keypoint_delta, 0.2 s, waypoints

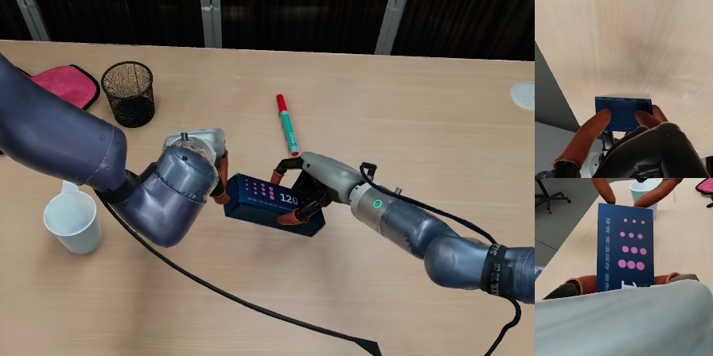R 37 742 424, -86 46 -23, -19 14 97, 52, tips -7 92 124, -17 135 144, -21 86 87, -36 86 75, -51 88 65. L -47 695 415, 56 81 -17, -6 25 97, 22, tips 24 93 113, 46 115 135, 40 78 83, 51 81 67, 66 79 55. Camera 861, 2 84 54, 100 -2 0

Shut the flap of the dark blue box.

R494502497508522510513519502t500500500i500500500 L482488500501499497500501505t500500500i500500500
